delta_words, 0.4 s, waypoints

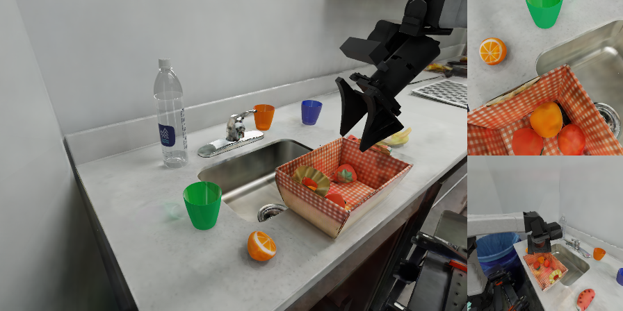R 246 243 487, -65 75 -13, -17 3 99, 70. Camera 418, 0 50 86, 100 -1 0

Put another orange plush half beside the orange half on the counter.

R right 6 down 5 away 3 tipaway 1 ccw 4 tipleft 2 open 1
